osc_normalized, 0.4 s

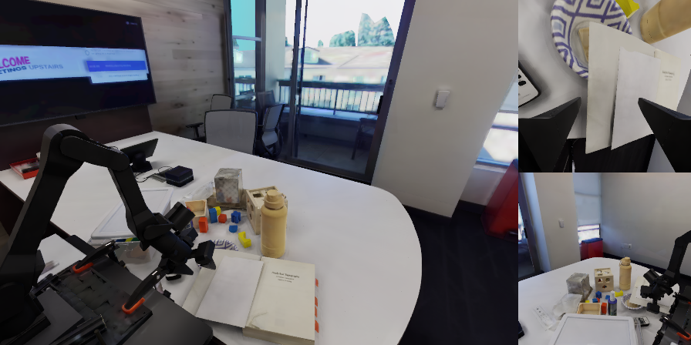R 345 -125 76, 38 -35 -86, 26 -85 46, 86. Camera -11 -532 648, 79 44 -43, 49 -87 -1

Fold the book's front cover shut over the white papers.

[0.013, -0.054, -0.127, 0.000, 0.000, 0.000, -1.00]
